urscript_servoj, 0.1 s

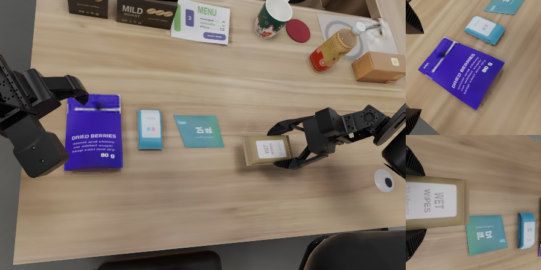R joints -36 -79 49 -126 -28 27 57, 339 -199 67, -3 57 -82, 100 4 -1, 66. L joints -82 85 -83 -116 -8 -29 -64, 389 281 142, 20 -29 -94, -46 82 -35, 94. Camera 151 201 724, 31 -30 -90, -9 -95 29
servoj([-0.6273, -1.3792, 0.8616, -2.2002, -0.4961, 0.4746, 0.9942]) # right
rq_move(76) # right
servoj([-1.4377, 1.4818, -1.4412, -2.0175, -0.1397, -0.5094, -1.1195]) # left
rq_move(0) # left

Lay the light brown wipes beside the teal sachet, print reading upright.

servoj([-0.6111, -1.4210, 0.8168, -2.3127, -0.6978, 0.6772, 0.7413]) # right
rq_move(117) # right
servoj([-1.4473, 1.5572, -1.4308, -1.9031, -0.0417, -0.6024, -1.1103]) # left
rq_move(1) # left
